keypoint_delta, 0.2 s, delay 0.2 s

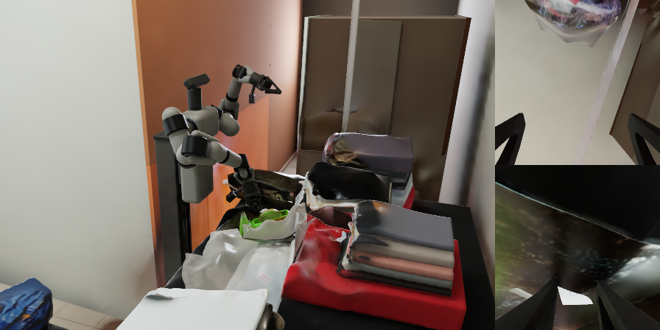R 40 819 1699, 30 95 2, -6 -1 100, 33. L 138 361 1978, 87 39 -30, 19 29 94, 89. Camera 832, 0 34 94, 100 0 0

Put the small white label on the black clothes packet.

R499486501499500505500500496 L500500500501501504499499496
